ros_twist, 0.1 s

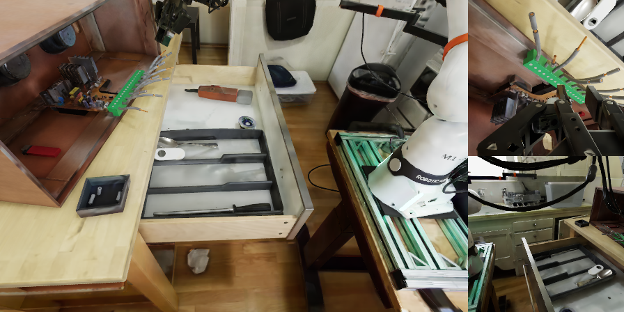R 693 -295 143, 42 43 -80, -71 71 1, 27. Camera 494 381 414, -3 -67 -74, -100 -2 6

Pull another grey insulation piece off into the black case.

twist: {linear: {x: -0.012, y: -0.054, z: -0.004}, angular: {x: -0.03, y: 0.04, z: 0.17}}
gripper: {position: 0.027}
